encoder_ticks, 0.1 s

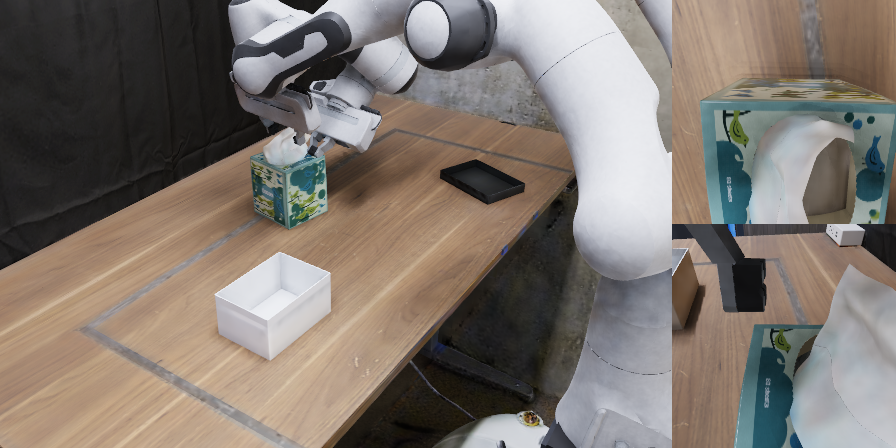R joints -6 43 19 -95 55 139 -70, 688 -36 138, 13 73 -67, 98 -18 0, 0. L joints -19 49 7 -68 -22 116 -40, 725 13 185, -5 -25 -97, 98 -18 0, 65. Camera -66 1006 701, 49 -72 -50, -83 -56 0
1985,2535,2268,962,2671,3633,1254,0,1828,2606,2124,1276,1796,3369,1594,65

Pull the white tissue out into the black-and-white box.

1985,2537,2268,961,2672,3635,1251,0,1828,2611,2122,1273,1793,3379,1597,66
